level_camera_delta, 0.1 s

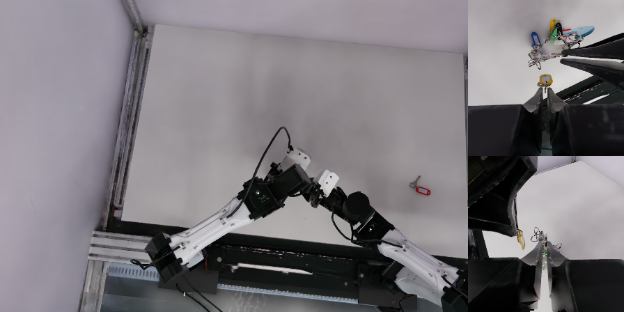R 170 1154 206, -81 14 57, 57 0 82, 1. L 114 1150 187, 28 87 42, 83 0 -56, 3. Camera 1369, 0 97 23, 100 0 0

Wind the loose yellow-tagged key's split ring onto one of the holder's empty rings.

R497511496501498502499 L500500500500500500497
